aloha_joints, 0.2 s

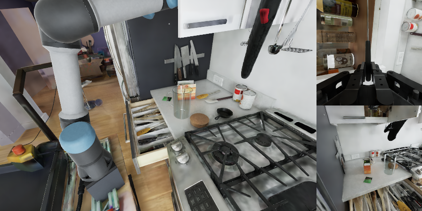R joints -182 -75 67 -143 -107 96, 757 33 607, 82 -33 -47, -46 11 -88, 11. Camera 40 -488 553, 50 67 -55, 76 -65 -9
[-3.180, -1.303, 1.172, -2.494, -1.869, 1.673, 0.13]

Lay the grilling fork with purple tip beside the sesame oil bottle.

[-3.252, -1.094, 0.929, -2.454, -1.808, 1.632, 0.00]
